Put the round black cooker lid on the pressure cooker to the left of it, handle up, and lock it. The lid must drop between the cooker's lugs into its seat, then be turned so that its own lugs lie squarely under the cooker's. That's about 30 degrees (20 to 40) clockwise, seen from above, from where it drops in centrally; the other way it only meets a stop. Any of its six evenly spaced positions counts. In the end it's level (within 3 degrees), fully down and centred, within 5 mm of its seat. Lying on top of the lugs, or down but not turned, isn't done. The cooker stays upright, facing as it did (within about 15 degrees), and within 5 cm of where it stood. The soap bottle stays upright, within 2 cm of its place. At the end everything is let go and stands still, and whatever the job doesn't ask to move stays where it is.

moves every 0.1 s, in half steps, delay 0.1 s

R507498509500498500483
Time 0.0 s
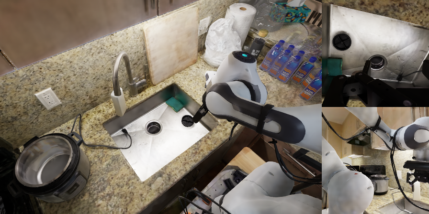C553 R543671368480598505438491422077e602578257

R512498521502498500483
R531494547502494502486
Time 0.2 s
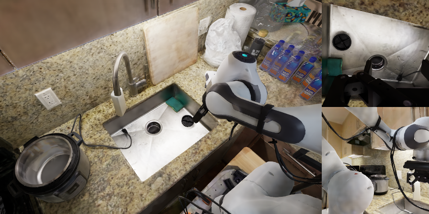C553 R543672368480598505438491422070e602578257

R547488574504490504494
R571484612509486505500
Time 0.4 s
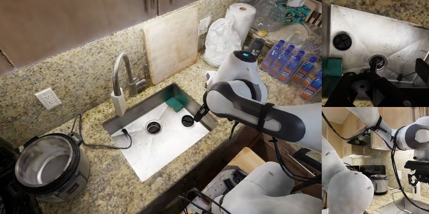C553 R545671370479598505439491422059e601578258

R588484638510484503500
R602486657510482503500
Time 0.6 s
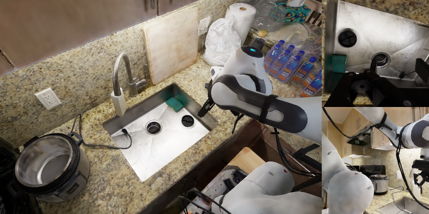C553 R550670376477597506441491420059e601577262

R607490666510480503500
R609496670511478505500
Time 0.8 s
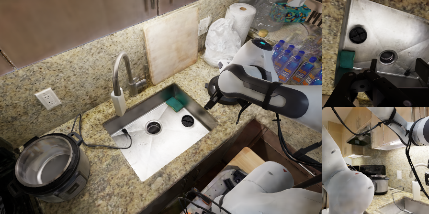C553 R558669386475596508444492418059e600575268

R609502672511476505500
R613510672513474505500
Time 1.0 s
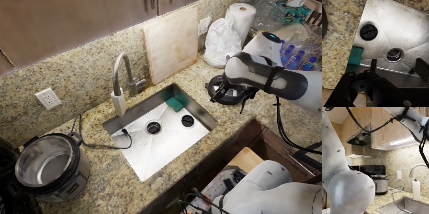C553 R566669396471595509448492415059e598573276

R617516671512474503500
R616524655510476499500
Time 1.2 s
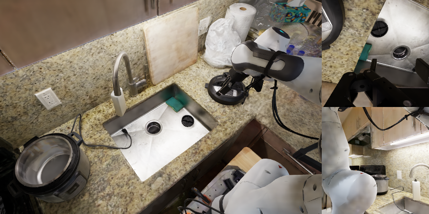C553 R574670407466594510453493412059e594571287

R591518624507480493500
R593522626509478487500
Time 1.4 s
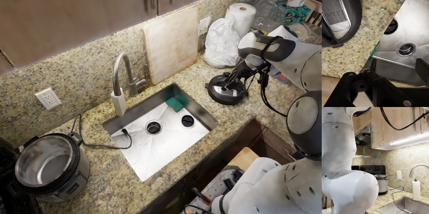C553 R582672416461591512456493410059e584571298

R586536622507476489500
R596552621505474493500
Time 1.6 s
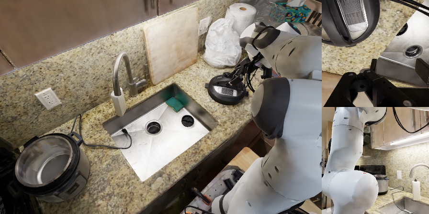C553 R587672424462591514460497409059e572573310

R599566607502476498500
R590570594502478502500
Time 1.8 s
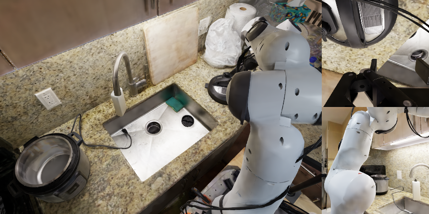C553 R594675432462592514464499407059e565578322

R570560578502480504500
R551546567502482504500
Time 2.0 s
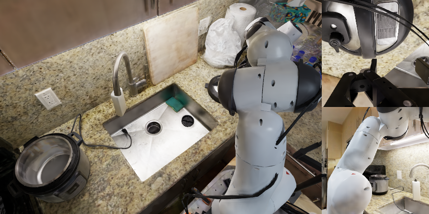C553 R600681437462592512468499405059e564585332

R533528553502486504500
R520514542502490504500
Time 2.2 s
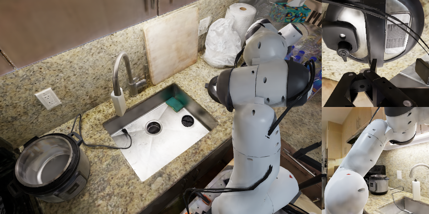C553 R605686441461591511471499404059e566590339

R509502531502492504500
R502496522502494504500
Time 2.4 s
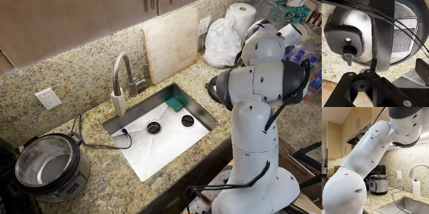C553 R606688443461592510472499404059e567593342

R500492516502494504500
R497490512504496504500
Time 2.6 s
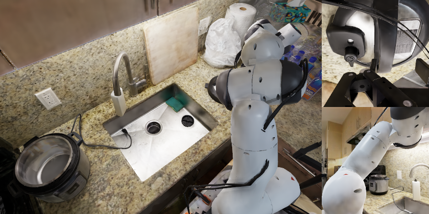C553 R607688444461592510473499404059e567594343

R499490510505496506500
R499492508503496506500
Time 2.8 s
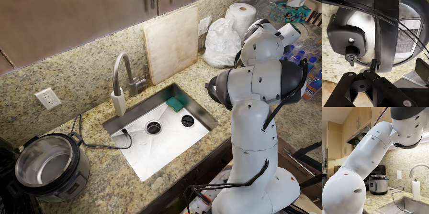C553 R607688444461592510473499404059e567594343

R499492508
R501496506
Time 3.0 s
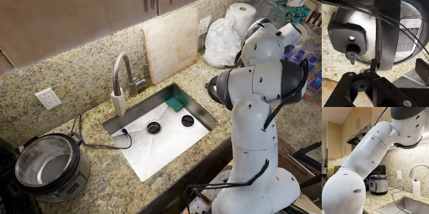C553 R606687445460591510474499403059e568594343

R500500504
hold
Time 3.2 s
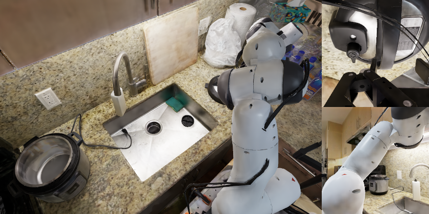C553 R607686445459591510475500403059e568594343

hold
hold
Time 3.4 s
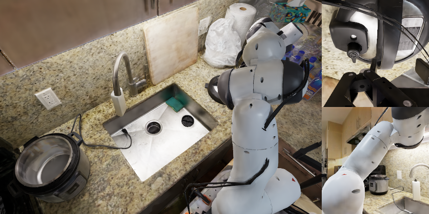C553 R607687445459590510475500403059e569595344

hold
hold
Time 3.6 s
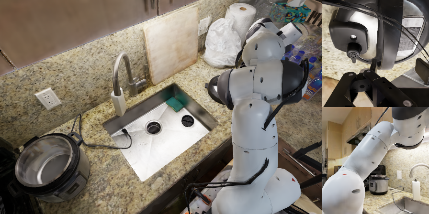C553 R606687446459591510475499403059e569595344

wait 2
R496504502
R492510505500502500500
R483528510
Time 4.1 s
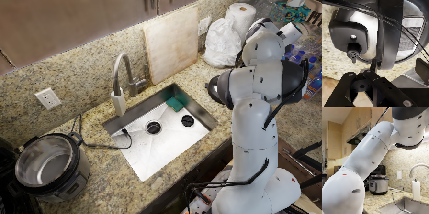C553 R606687446459590510475499403059e569595344

R477546514500504498500
R475558514
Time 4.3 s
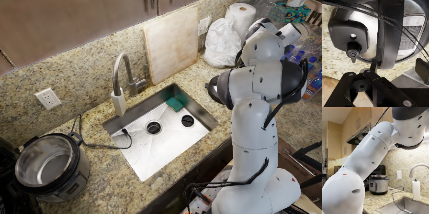C553 R605688446458590510475499403059e568595344

R477562514502506496500
R483556512502506496500
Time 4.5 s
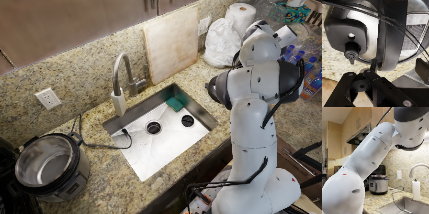C553 R603692447457590509475498403059e568597345

R487548509502506496500
R492534505504506496500
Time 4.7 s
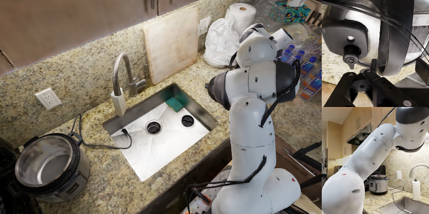C553 R601696448457590509475498403059e567598347

R496524504504506496500
R500514502504506496500
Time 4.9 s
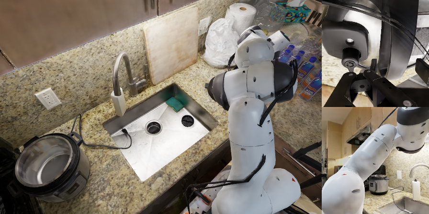C553 R600698448458590509475498403059e567599347

R500508500504504496500
R502506500504504496500
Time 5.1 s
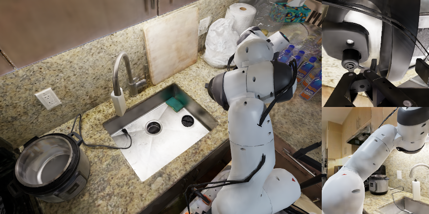C553 R600699449458590509474498403059e566599348

R500506500504504496500
R500506500504504496460
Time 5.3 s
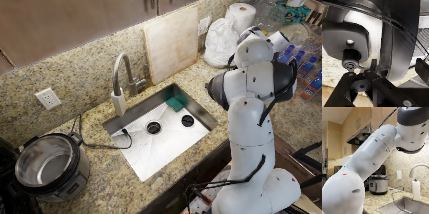C553 R600699449458590510474498403059e566599348

R498506498502504498460
R496502496502502500460
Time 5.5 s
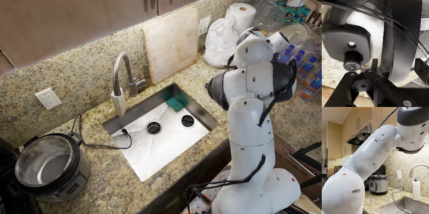C553 R601700449459591511473499404053e566599348

R495498494502502500460
R498494496500502500460
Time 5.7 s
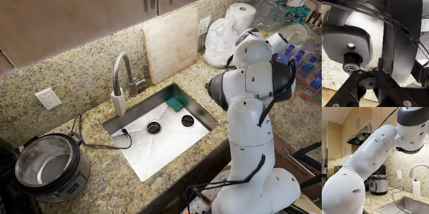C553 R601701449460591511473500404036e566599347

R498490496500500502468
R500490498500500502472
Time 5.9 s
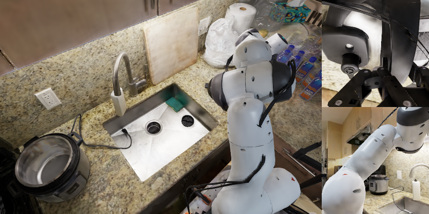C553 R600701449460591511473500404028e565599347

R500490498500500502472
R500490500500500502472
R498490500
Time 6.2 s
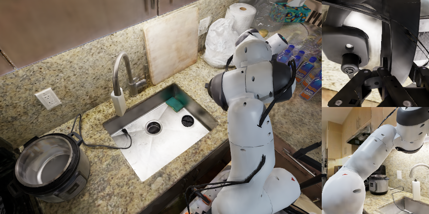C553 R600701448460591511472500404028e565599347

R498490500
R498490502
